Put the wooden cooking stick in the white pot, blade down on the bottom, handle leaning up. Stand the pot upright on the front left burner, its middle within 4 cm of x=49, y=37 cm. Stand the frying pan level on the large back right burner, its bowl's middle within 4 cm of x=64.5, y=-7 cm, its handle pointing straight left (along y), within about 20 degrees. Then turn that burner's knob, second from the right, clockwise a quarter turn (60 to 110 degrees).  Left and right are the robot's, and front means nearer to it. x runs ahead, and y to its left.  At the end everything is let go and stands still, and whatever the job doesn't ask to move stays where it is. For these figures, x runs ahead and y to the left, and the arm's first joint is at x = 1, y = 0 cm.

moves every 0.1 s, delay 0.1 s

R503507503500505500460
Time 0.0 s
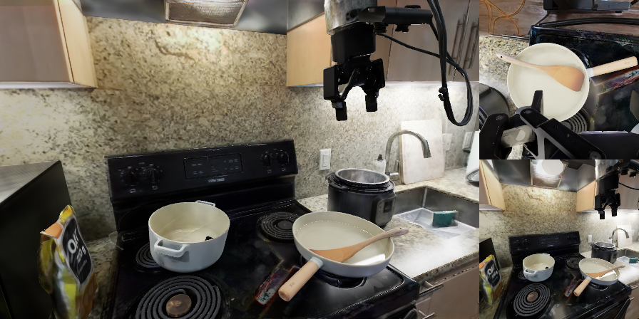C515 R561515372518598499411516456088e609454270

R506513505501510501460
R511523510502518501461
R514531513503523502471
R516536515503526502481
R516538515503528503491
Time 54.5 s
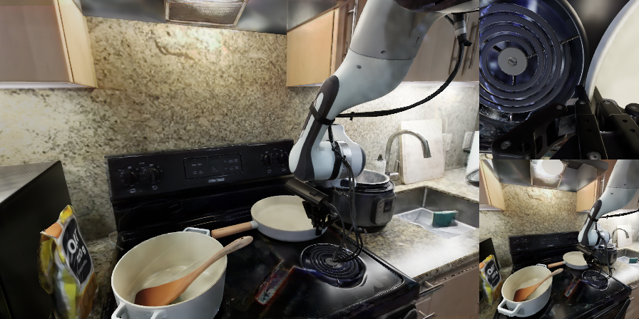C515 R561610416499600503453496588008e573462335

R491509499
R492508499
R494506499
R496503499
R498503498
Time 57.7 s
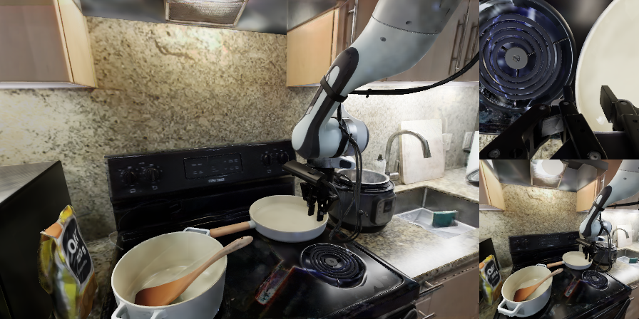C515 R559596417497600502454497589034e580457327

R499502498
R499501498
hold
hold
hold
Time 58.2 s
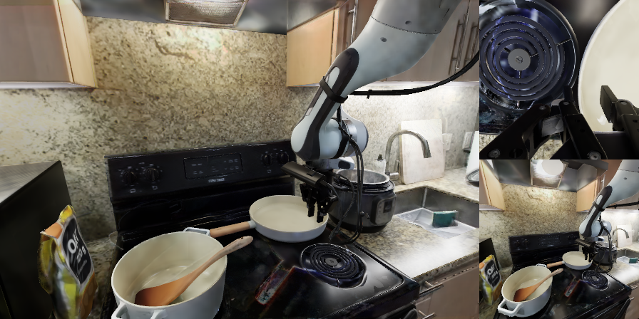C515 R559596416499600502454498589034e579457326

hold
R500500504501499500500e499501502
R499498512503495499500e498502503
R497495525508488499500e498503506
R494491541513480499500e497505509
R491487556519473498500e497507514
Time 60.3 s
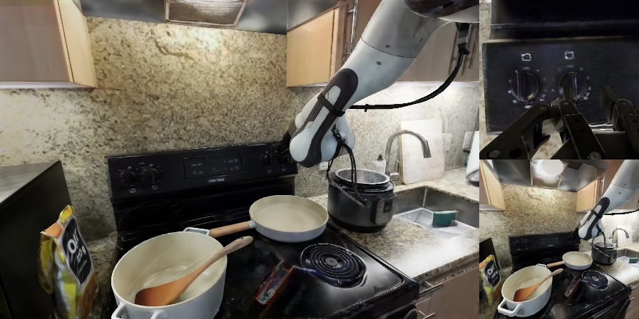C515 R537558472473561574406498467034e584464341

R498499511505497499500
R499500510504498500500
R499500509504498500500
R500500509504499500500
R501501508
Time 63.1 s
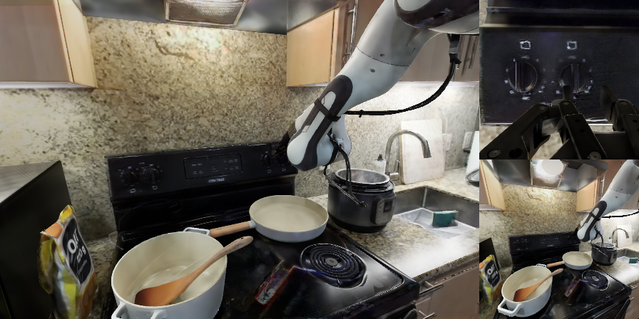C515 R537560476471555578406500466034e583468347

R490518527506499502500
R490516529506499502500
R490513528505500501500
R491512526505500501500
R492508522504500501500
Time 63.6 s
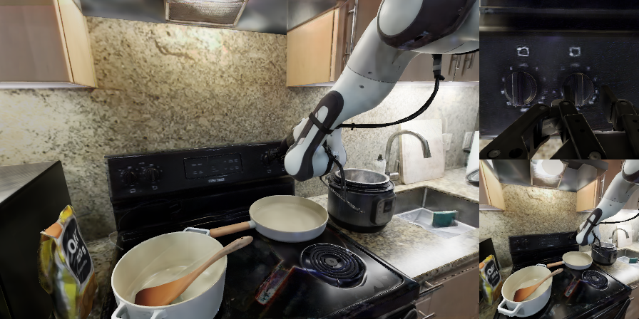C515 R536564481470552580406500466033e582473352

R492507520504499501500
R493507519503499501500
R493507519
R493508519
R493507516
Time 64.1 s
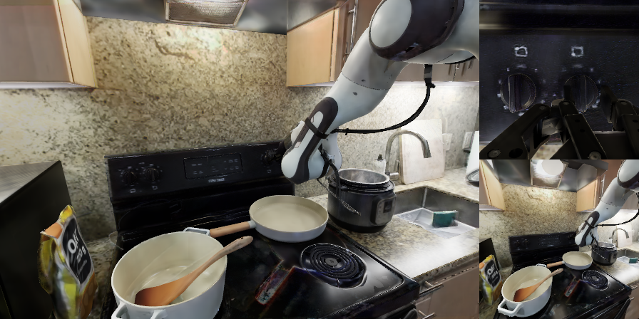C515 R534565484470551581406499466033e581476355

R494507514
R495505511
R495504510
R495504509
R495504509
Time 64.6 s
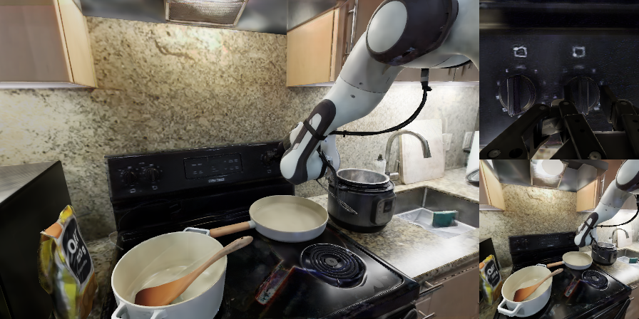C515 R534566486470550581406499466033e580478357

R496504508
R496503506
R497502503
hold
hold
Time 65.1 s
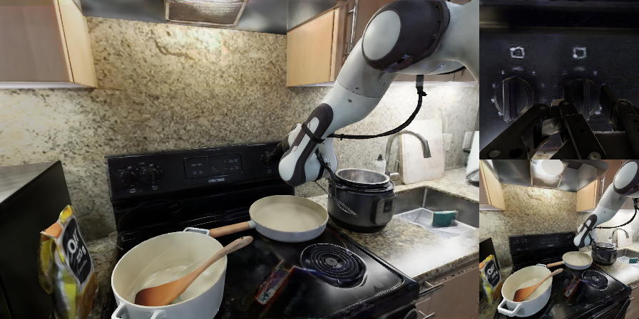C515 R533567488469549581406500465033e580480358

R501498499
R501498499
R501499499
R501499498
R501499498
R501499498
R501499498
R501499498
R501499498
R501499498
R501499498
R500499498
R500500498
R500501497
R500501497
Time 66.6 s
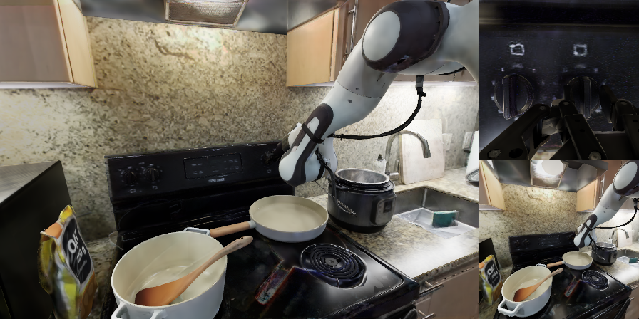C515 R533567488469549582406500465033e580480358

R501501498
R501501499499501500467
R501500499500501500467
R500501500500501500470
R500501500500500500480
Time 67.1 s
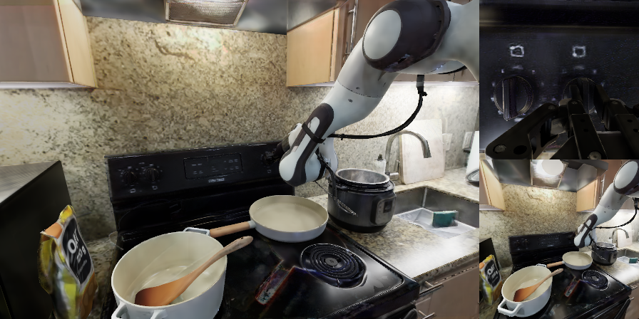C515 R533567488469549581406500465010e580480358

R500500501500500500490
R500500501500500500491
R500500501500500500491
R500500501500500500491
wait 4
R500500501496507510491
R500500501492513521491
R500500501486522536491
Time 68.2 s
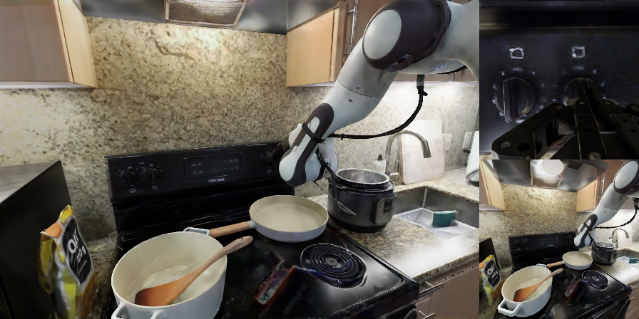C515 R533567488469549581405486473009e582480358

R500500501482528547491
R500500501479533554491
R500500501478535558491
R501500501479535557491
R501500502480534555491
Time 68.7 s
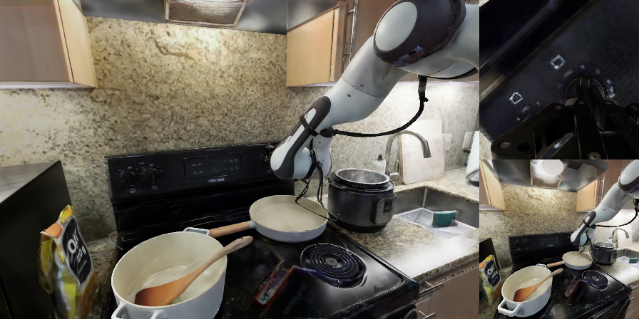C515 R533567487469550581429431515010e586480360

R501501502483529546490
R501501502486525539490
R502501502492516526490
R502501502496510515490
R502501502499506508491
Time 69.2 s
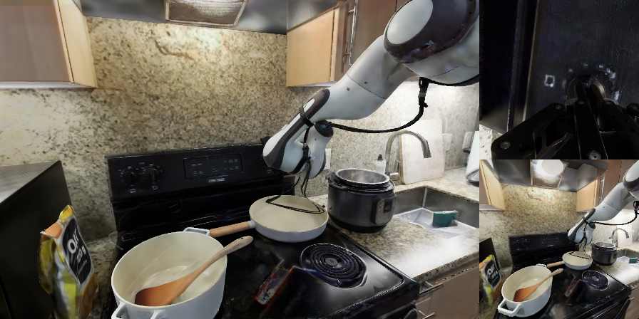C515 R533567487469551580471414543010e590481361

R502501502500504505491
R502501502500503503491
R502501502500503503491
R502501502501503502491
R502501502
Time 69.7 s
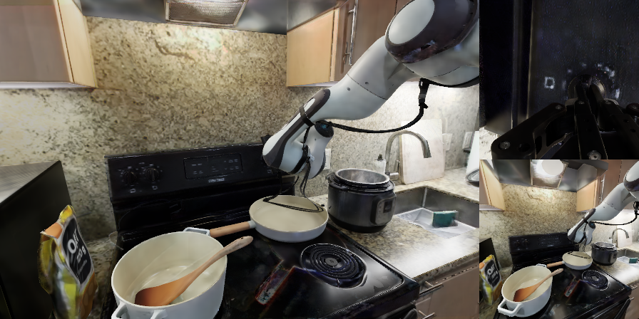C515 R533567487469550581475414544009e591482361

R502501502
R502501501500502501535
R502500501500502501535
R503499498500501501534
R504497496501501500525
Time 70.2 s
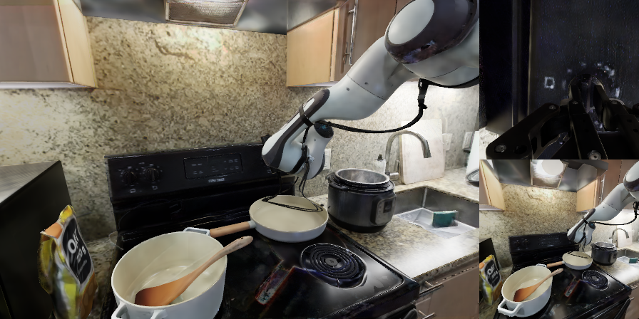C515 R533566487469549581476413544033e591481361

R508493486500500500515
R511488477500500500506
R514484469
R515482467
R513483468
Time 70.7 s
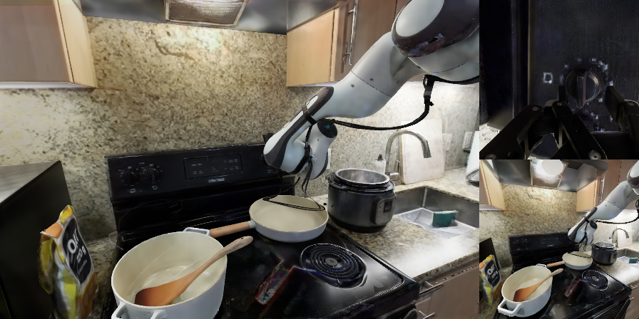C515 R535563482470548582478412543044e593478359

R512485471e502472474
R509489477e500478478
R509491480
R509493483
R509493486
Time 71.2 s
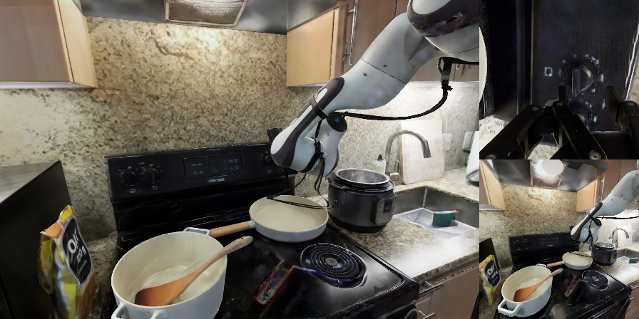C515 R537559475469549582478413544044e594472353

R510493487
R510493488
R509493488
R508494490
R507495492
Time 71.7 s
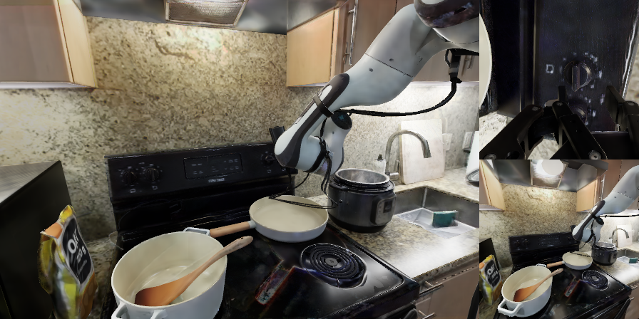C515 R538557472469549582478413544044e594469350

R506496494
R505497496
R504497497
R503498497
R502498497
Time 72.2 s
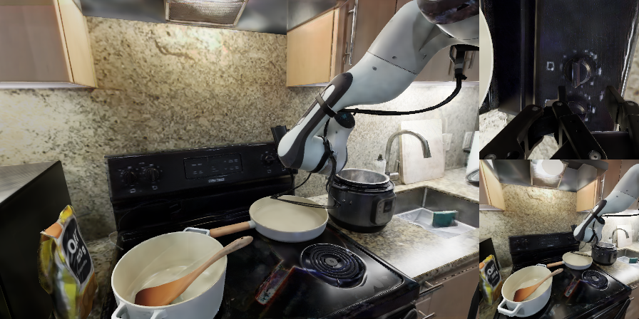C515 R539557471469549582477413543044e594468349

R501498497
hold
hold
hold
R500502501
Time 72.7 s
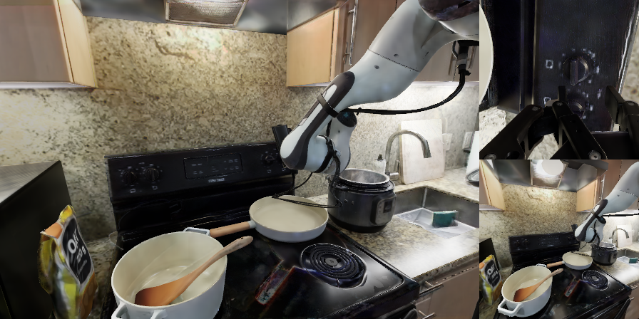C515 R539556470470549582477413543044e593467347

R500503501
R499502501
R499502501
R499501501
hold
hold
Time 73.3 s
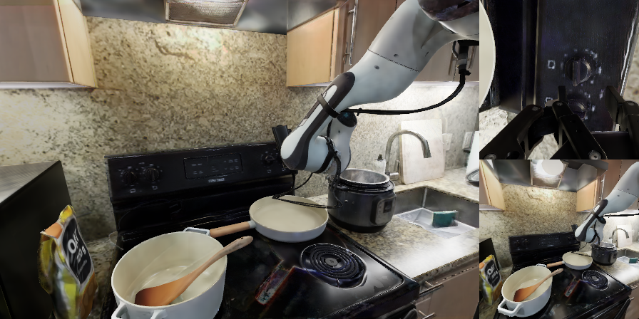C515 R539557470469549581476413544044e593467347

hold
hold
R499499502
R499499502
R499499502
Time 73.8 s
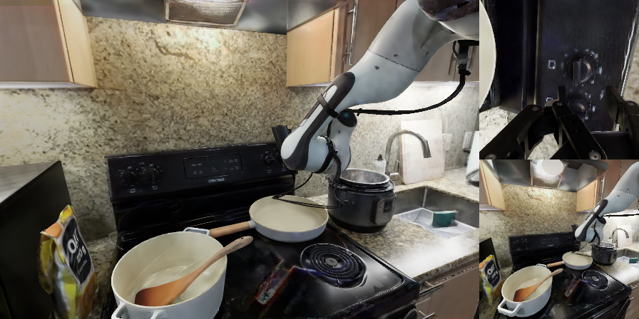C515 R539557470469549581476413544044e593467347

hold
hold
hold
hold
hold
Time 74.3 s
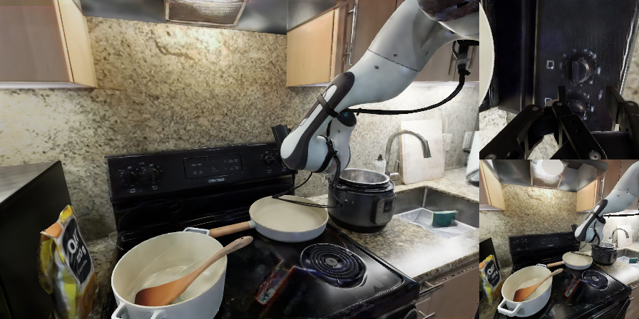C515 R539556470469549582476413544044e593467347

hold
hold
hold
hold
hold
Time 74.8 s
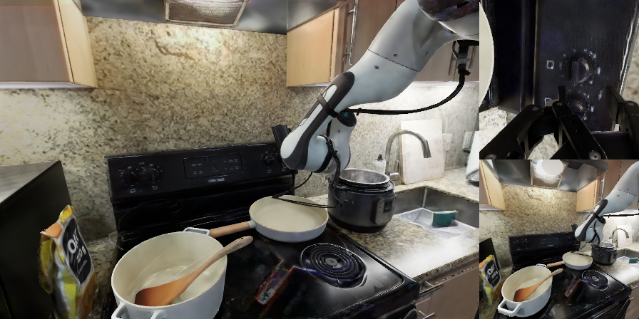C515 R539556470469549582476413544044e593467347

done
